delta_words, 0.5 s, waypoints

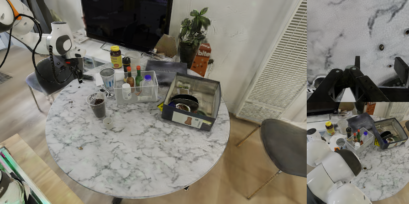R -456 662 863, -1 100 -2, -70 1 71, 58. Camera 735, 2 70 71, 100 -3 0

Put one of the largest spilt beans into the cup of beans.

R left 6 down 19 away 14 tipaway 1 cw 1 close 1
